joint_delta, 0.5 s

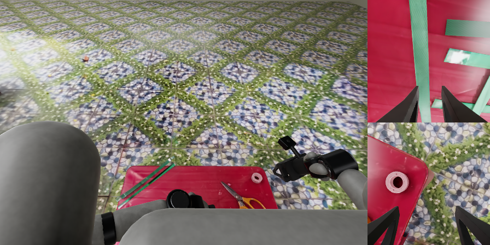R joints 23 49 10 -125 14 58 -29, 425 -317 103, 40 17 -90, 41 -91 1, 66. L joints -3 40 -66 -112 -85 -13 -74, 242 7 32, -1 0 -100, -19 98 0, 25. Torso joints 505. Base. Camera 63 60 733, 69 1 -72, 1 -100 0

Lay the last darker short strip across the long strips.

R500500500500500500500501 L507480501516494503497501 B500500500
